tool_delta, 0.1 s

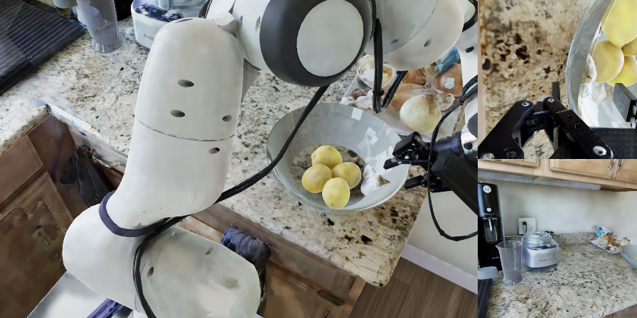R 321 747 554, -51 82 27, -73 -58 36, 59. Camera 846, 0 78 62, 100 0 0

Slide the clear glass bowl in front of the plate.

R500487457504502500502
